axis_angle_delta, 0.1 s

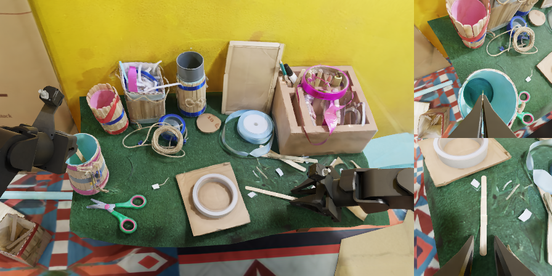R 476 -177 13, 25 71 -66, 95 -32 1, 25. L 560 282 130, 47 -35 -81, -43 -89 14, 0. Camera 184 93 738, 53 -10 -84, -10 -99 6

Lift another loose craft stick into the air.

right gripper: 2.3
left position: 0.0 0.0 0.0; gripper: 0.0
